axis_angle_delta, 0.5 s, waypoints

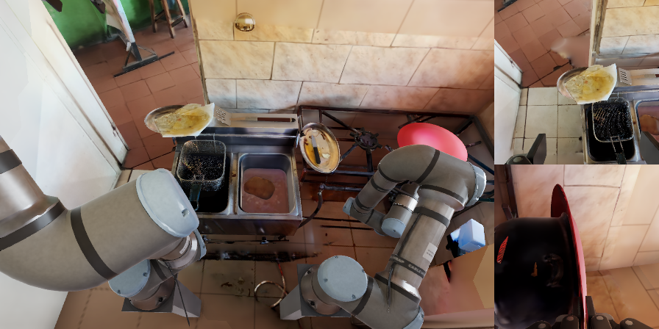R 458 -751 958, 80 -56 21, -18 12 98, 8. L 413 324 1571, 48 -1 -88, -3 -100 -1, 87. Camera -145 -25 1835, 56 0 -83, 2 -100 1

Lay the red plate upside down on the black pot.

right position: -0.1 0.1 -0.8; rotation: 0.32 0.78 -0.53 0.4; gripper: 0.0
left position: 0.0 0.0 0.1; gripper: 8.7
